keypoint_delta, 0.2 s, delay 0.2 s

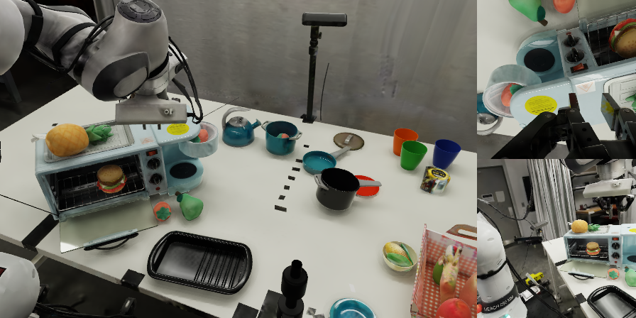R -208 473 766, -15 90 42, -98 -9 -15, 30. Camera 783, 0 60 80, 100 0 0

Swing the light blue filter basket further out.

R529530507471483524506489520
